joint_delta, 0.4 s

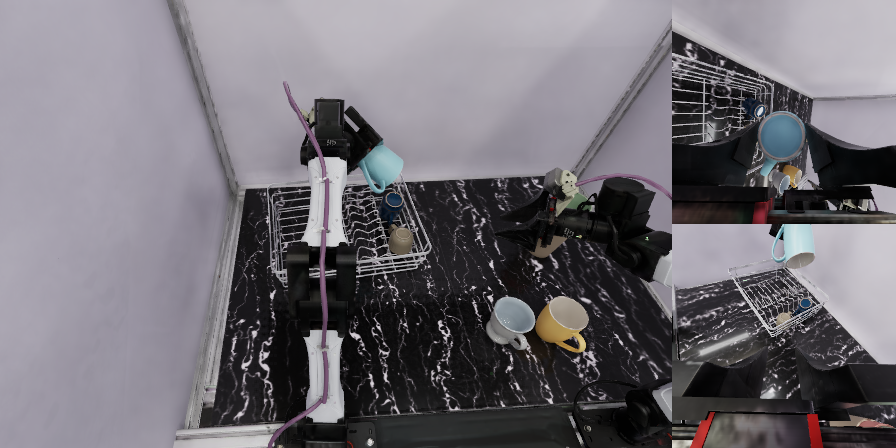R joints 15 78 54 5 -43 -17, 353 -95 252, 49 84 -23, 87 -49 8, 45. L joints -4 116 117 -31 20 -47, 553 184 299, 78 -40 -47, 12 -65 75, 74. Camera -115 290 836, 64 -3 -77, -5 -100 0

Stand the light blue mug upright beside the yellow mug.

R548557448934647744501 L452536588455769358459
